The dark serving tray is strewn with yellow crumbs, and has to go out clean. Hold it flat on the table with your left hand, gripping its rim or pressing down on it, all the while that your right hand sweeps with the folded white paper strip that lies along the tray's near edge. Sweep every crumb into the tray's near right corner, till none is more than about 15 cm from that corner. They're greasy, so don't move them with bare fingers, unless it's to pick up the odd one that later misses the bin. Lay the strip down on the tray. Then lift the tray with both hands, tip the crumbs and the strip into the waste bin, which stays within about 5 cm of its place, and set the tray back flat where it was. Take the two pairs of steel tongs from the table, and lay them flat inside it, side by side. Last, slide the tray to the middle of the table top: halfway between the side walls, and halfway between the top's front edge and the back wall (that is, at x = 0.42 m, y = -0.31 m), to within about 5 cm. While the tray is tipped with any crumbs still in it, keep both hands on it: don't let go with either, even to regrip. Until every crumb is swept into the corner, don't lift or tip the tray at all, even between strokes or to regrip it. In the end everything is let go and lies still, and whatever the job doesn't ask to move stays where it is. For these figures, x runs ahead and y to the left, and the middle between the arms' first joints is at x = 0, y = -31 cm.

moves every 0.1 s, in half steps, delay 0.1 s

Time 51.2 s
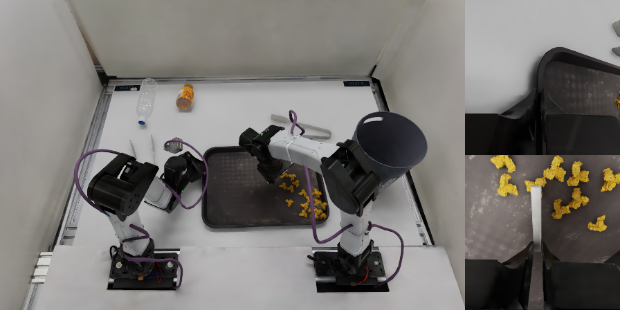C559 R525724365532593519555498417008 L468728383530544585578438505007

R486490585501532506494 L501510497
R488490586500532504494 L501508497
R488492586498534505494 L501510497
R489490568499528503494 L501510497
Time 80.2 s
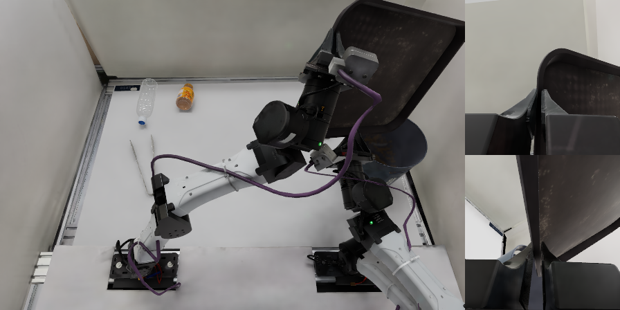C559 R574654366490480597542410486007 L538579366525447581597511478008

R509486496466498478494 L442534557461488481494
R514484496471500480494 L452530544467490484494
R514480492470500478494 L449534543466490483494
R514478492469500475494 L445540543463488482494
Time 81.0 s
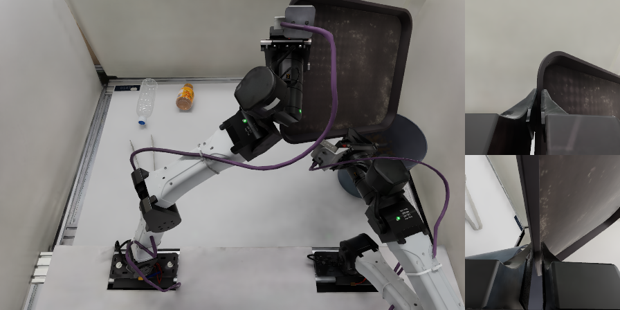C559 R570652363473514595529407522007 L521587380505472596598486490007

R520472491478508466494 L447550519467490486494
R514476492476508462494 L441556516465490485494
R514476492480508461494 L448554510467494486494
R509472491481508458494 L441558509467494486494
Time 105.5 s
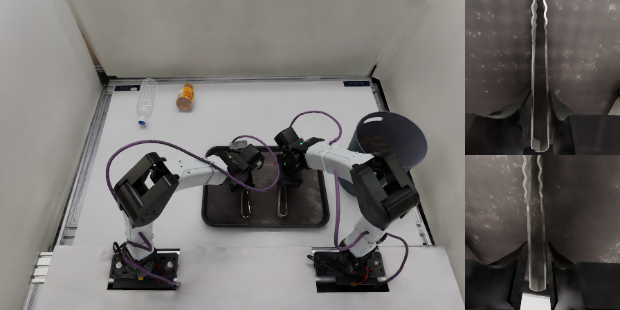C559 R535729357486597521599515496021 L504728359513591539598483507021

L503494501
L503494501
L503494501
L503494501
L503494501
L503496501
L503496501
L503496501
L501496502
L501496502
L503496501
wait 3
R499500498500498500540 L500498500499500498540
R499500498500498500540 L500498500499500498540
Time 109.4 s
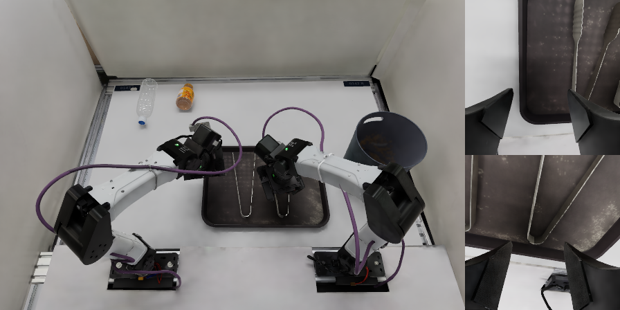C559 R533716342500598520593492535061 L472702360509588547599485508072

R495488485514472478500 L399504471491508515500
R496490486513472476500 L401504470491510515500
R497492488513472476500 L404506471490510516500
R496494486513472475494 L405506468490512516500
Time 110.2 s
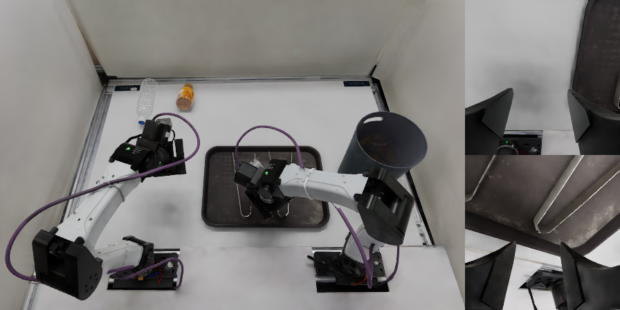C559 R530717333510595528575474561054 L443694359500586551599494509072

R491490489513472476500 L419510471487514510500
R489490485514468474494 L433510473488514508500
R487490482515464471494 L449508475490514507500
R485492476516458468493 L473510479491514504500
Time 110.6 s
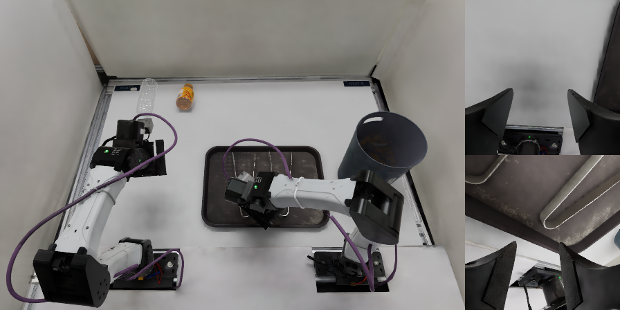C559 R528718328516593533561465571049 L430693357496587549600499509072

R486492473516456467500 L490510483492514501500
R487492475516456468494 L501512488493512499500
R485490476516456468500 L504512489493508499500
R485492481516456468494 L505512491495506498500
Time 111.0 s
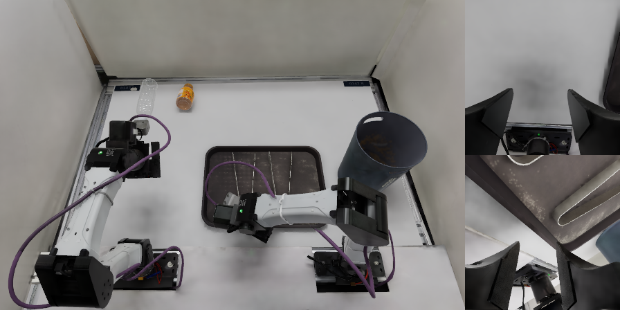C559 R525720321520589540537455582042 L429693356497587549600501506072

R484496483517456466500 L502512490495504498500
R487512506517460470500 L503512492495504498500
R493522523516466473500 L501512493495502498500
R495518533513474481500 L501510493
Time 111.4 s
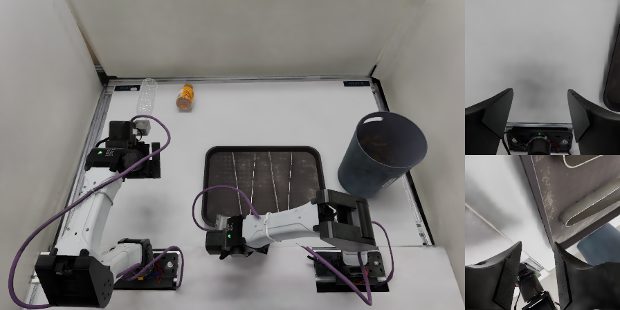C559 R523723318523585548513449585039 L429693356498588548600500504072

R495518537514480487500 L499510494
R499518538511484491500 L500510496
R501518537511488491500 L498508496
R502516534509490491500 L500504500
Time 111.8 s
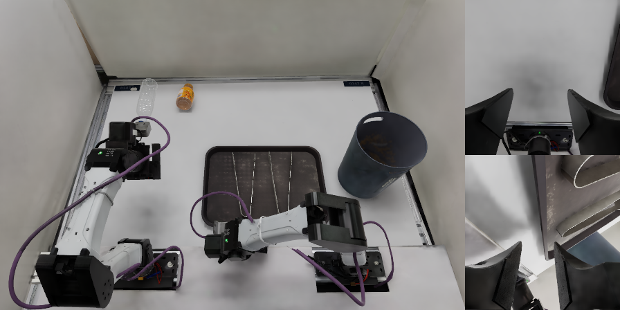C559 R523726320522583551503447585039 L429694355499588547600500503072

R501510532510494493500
R503506531511496495492
R503504531509498496492
R506506532509498496488
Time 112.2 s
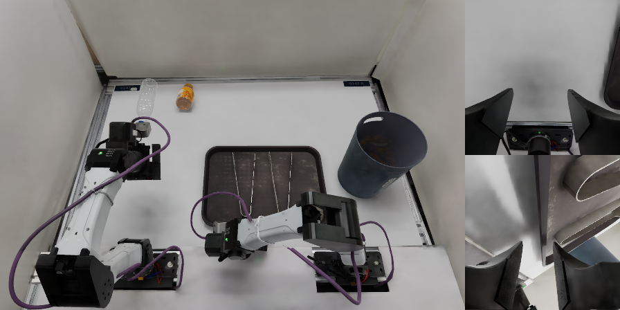C559 R522728322522583552501447585032 L429694355499588547600500503072

R506508532508500494493
R507506530508498494495
R506504524508498494500
R505498520509498496500
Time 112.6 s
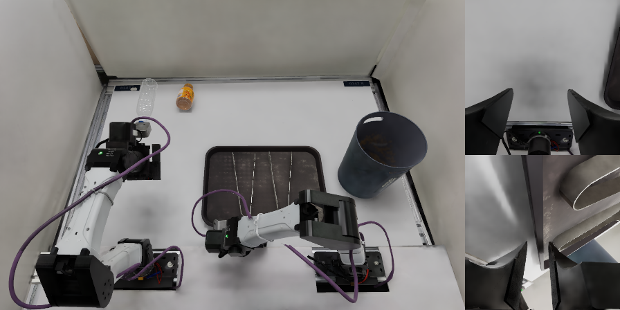C559 R522730324522583552501447585025 L429694355499589546600500503072

R506496517509500496500
R506496517509500496500
R506496517509500496500
R507498515509500496500
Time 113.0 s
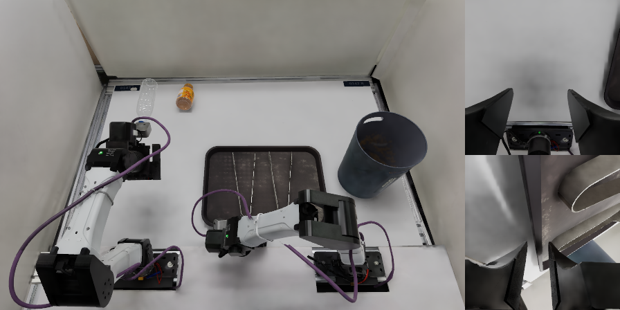C559 R522730325522582553500446584025 L429694355499589546600500503072

R506498513505500496500
R505498506
R502498504
hold
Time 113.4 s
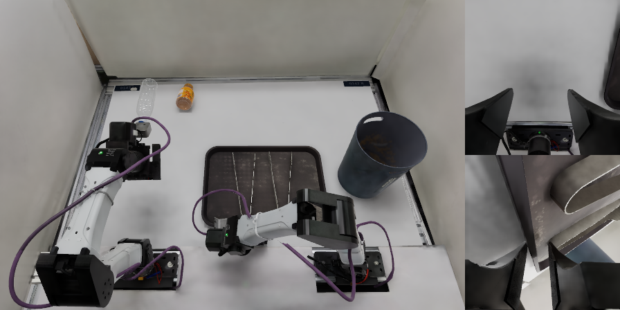C559 R523730327523580555499444583025 L429694355499589546600500503072

hold
hold
R501500497500500500475
R501500497500500500475
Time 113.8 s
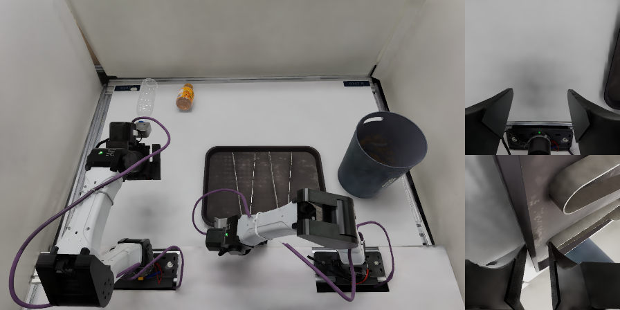C559 R523730327523580555499444583015 L429694355499589546600500503072

R501500497500500500486
R500494500502500499494
R500494500502500499494
R501494502502500499494
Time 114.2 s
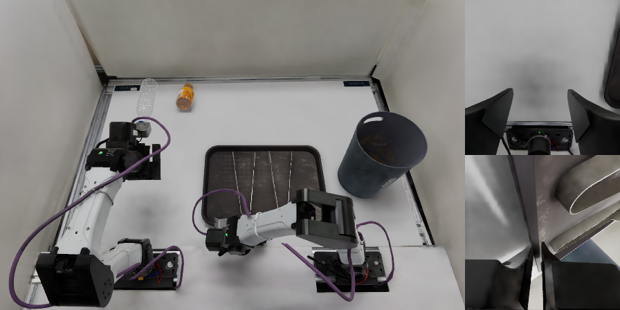C559 R523730327523581554500444583007 L429694355499589546600500503072

R499492507
R496492515
R488490532
R481488550
R468488576
R458488591
R461488575503494501494
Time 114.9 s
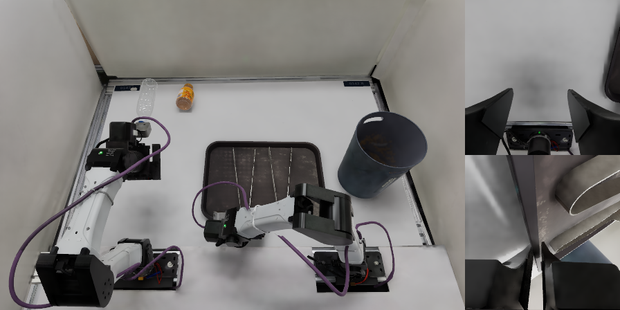C559 R521730334526581552502445584007 L429694355499589546600500503072

R457488579505492502494
R454488582505490502494
R454488573505490502494
R451488586506492504494
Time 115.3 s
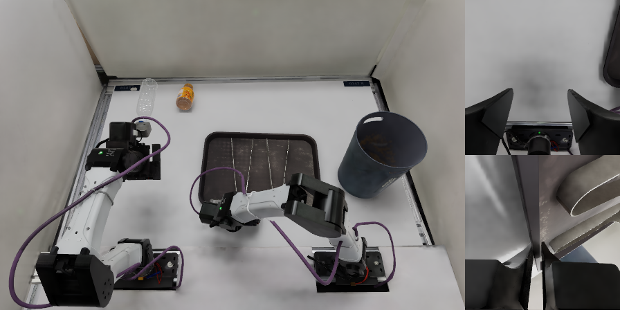C559 R518730343526582551502446584007 L429694355499589546600500503072

R448490589506490504494
R453490576506492504494
R450490584506490504494
R448490589506492504494
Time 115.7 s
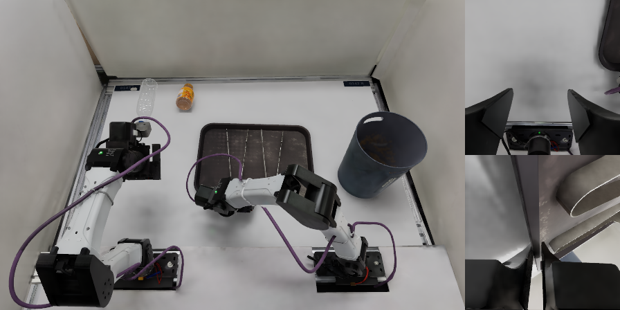C559 R514730353527581552501446584007 L429694355499589546600500503072

R451492577506492504494
R455492575506492504494
R460492571506492504494
R463494554506492504494
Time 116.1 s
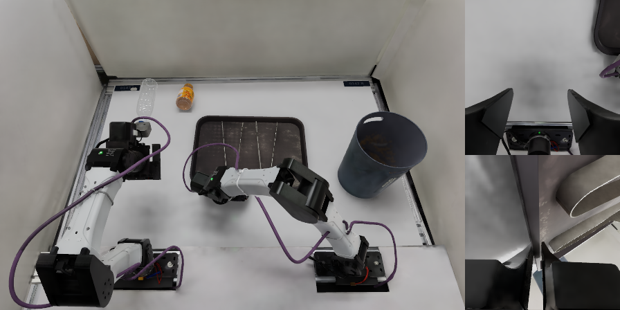C559 R510730362527581552501446584007 L429694355499589546600500503072

R471494542504492505494
R477494528504492505514
R480494520505494506511
R480494520505494506509
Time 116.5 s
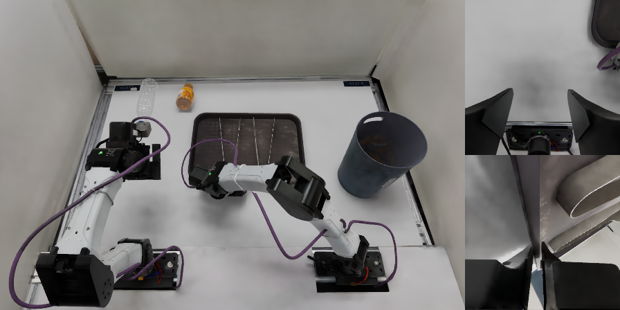C559 R509730365527580553498446584018 L429694355499589546600500503072

R479496516504498509500
R480498514502500510500
R483498510501500508500
R485494505501500508507
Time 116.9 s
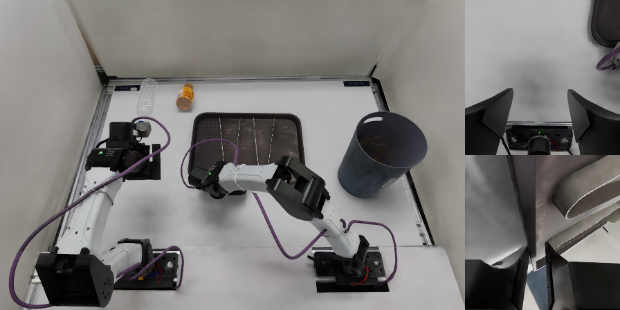C559 R508730366526580554497445583017 L429694355499589546600500503072

R488488499501500506507
R494478487500500504511
R501468473498500501507
R506434460498500501511
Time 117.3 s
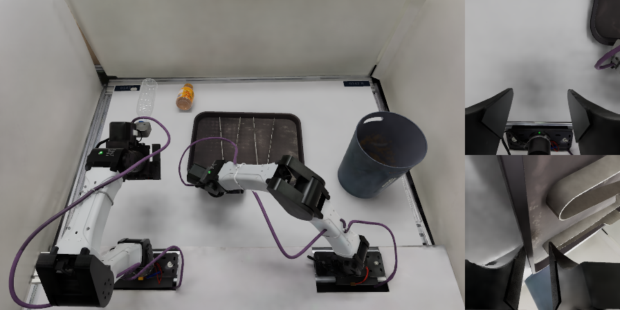C559 R506729367524580555498444583030 L429694355499589546600500503072

R512402449498502501507
R531374431
R546360418
R573372410
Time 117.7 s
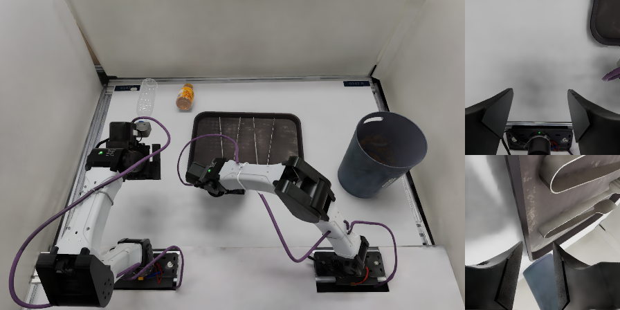C559 R507716362522580556499443582036 L429694355499589546600500503072

R598396405
R585442426496504491500
R560476449495504489500
R536498468496504491500
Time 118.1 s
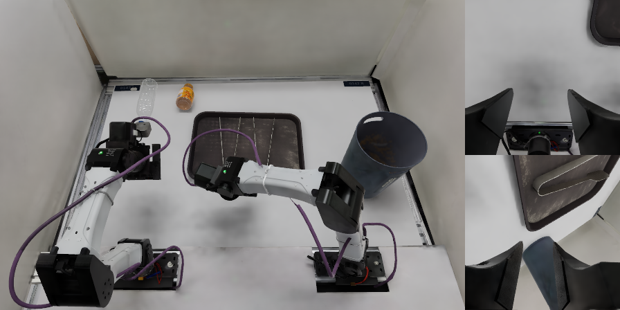C559 R515702354520580557500442582036 L429694355499589546600500503072

R528506474496504491500
R526506475497504493500
R524506476497504493500
R521502479498502495500
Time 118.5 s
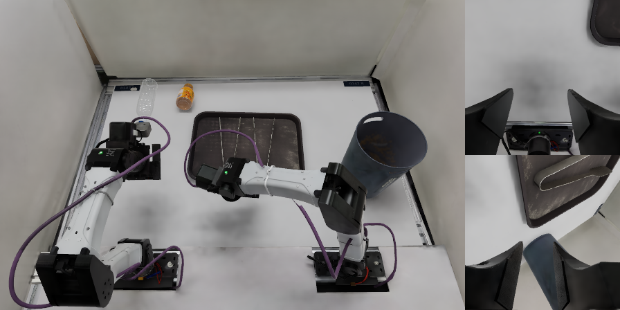C559 R517703352523580556499443582036 L429694355499589546600500503072

R513496485
R506492493
R502492499
R498494501
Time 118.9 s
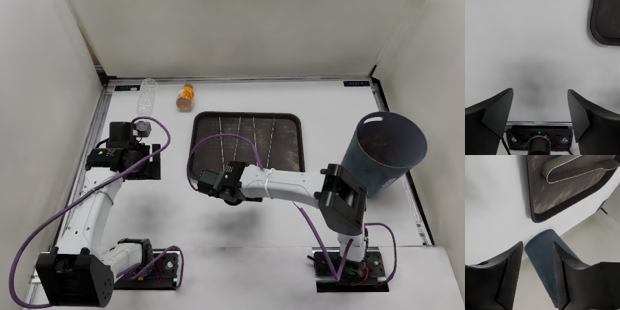C559 R519703351524580555499444583036 L429694355499589546600500503072

hold
hold
hold
hold
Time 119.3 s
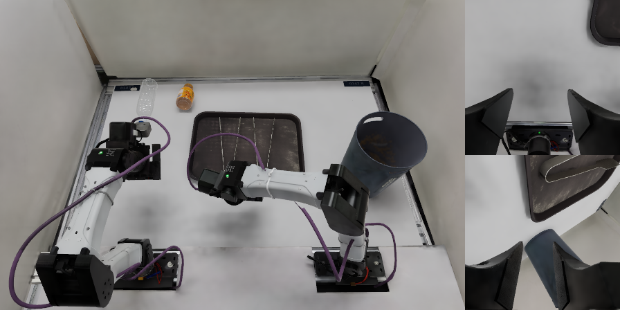C559 R519703351524580555499443582036 L429694355499589546600500503072

hold
hold
hold
hold
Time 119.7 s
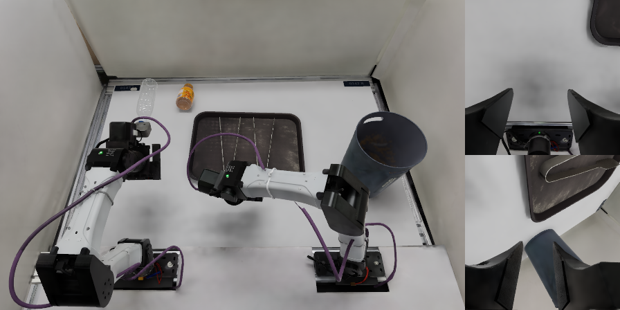C559 R519703351524580555499443582036 L429694355499589546600500503072

hold
hold
hold
hold
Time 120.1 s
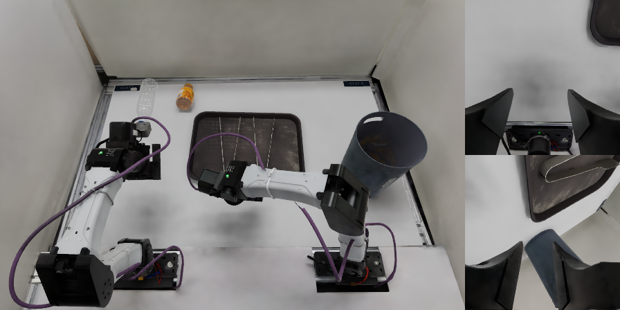C559 R519703351524580555499443582036 L429694355499589546600500503072

hold
hold
hold
hold
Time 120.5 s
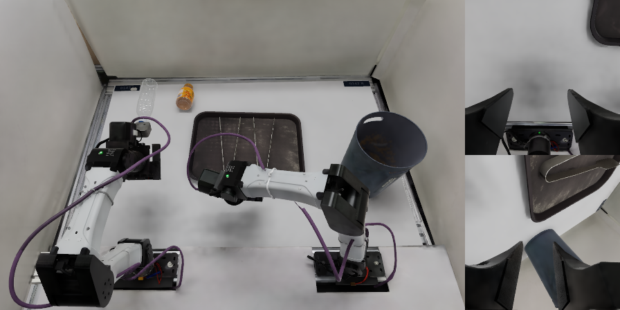C559 R519703351524580555499443582036 L429694355499589546600500503072

done
